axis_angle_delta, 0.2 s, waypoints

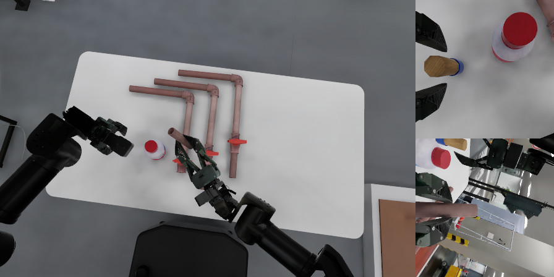R 509 61 179, 75 67 3, 62 -71 33, 25. L 490 305 66, -1 -2 -100, -91 42 0, 58. Camera 358 -42 964, 20 3 -98, 14 -99 0

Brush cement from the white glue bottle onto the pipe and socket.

right position: 0.0 0.0 0.0; rotation: 0.64 0.73 0.25 0.1; gripper: 0.0
left position: -0.2 -0.4 2.2; rotation: -0.64 -0.36 0.68 3.5; gripper: 5.8
